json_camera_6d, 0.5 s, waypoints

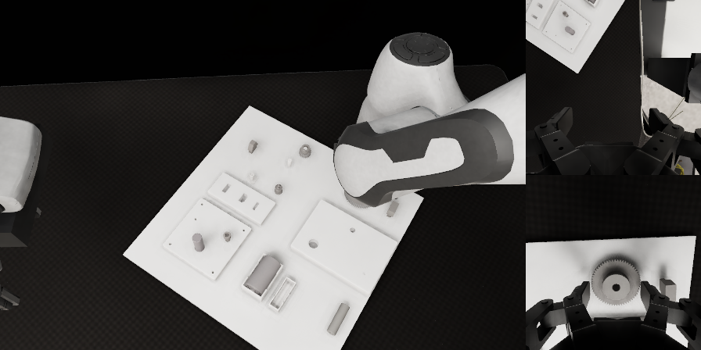R 178 18 835, -2 51 86, 81 51 -28, 58. L -244 80 472, 1 50 86, 2 86 -50, 85. Camera 771, 0 -50 -87
{"right": {"position": [0.178, 0.018, 0.835], "rotation": [0.581, -0.695, 0.423, 0.814, 0.507, -0.285], "gripper": 0.058}, "left": {"position": [-0.244, 0.080, 0.472], "rotation": [1.000, -0.021, -0.001, 0.018, 0.864, -0.503], "gripper": 0.085}}

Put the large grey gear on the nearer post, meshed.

{"right": {"position": [0.180, 0.017, 0.836], "rotation": [0.580, -0.703, 0.412, 0.815, 0.503, -0.289], "gripper": 0.058}, "left": {"position": [-0.244, 0.079, 0.472], "rotation": [1.000, -0.021, -0.001, 0.018, 0.864, -0.503], "gripper": 0.085}}
